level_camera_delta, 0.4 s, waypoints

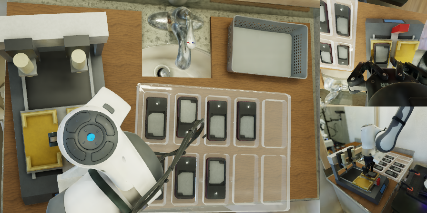R 11 772 -11, 0 100 -1, -99 0 -13, 69. Camera 868, 23 97 7, 97 -23 0

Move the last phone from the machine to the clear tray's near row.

R502496499500500500447
